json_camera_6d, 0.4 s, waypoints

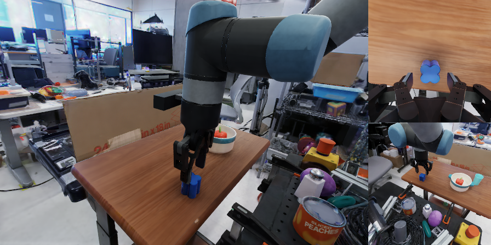R 21 100 389, -8 92 37, 52 -28 80, 57. Camera 300, 8 -93 -37
{"arm": {"position": [0.021, 0.100, 0.389], "rotation": [-0.848, -0.260, 0.463, 0.525, -0.280, 0.804], "gripper": 0.057}}

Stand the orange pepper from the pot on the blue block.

{"arm": {"position": [0.062, 0.044, 0.485], "rotation": [-0.849, -0.257, 0.462, 0.523, -0.280, 0.805], "gripper": 0.057}}
